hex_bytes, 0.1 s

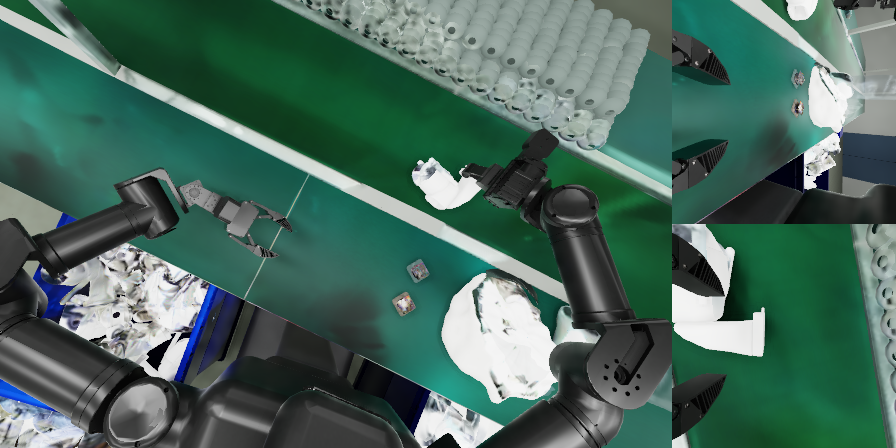R 454 768 206, 19 95 25, 80 0 -60, 82. L -61 787 49, 80 41 -44, -48 1 -87, 62. Camera 880, 9 99 12, 100 -9 0

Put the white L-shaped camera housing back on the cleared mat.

8018098CD7F580481620C8008008008008008005C3
